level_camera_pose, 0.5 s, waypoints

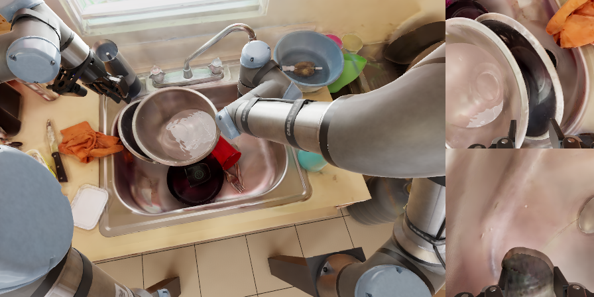R 89 807 456, 1 100 0, -77 0 -64, 48. L -296 639 413, 31 95 -8, -91 32 25, 37. Camera 895, 0 93 37, 100 0 0
R522702364501600500423500436048 L426660353531595492409532525037

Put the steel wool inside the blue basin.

R540662371501600500440500420007 L429663353532594490409533525036
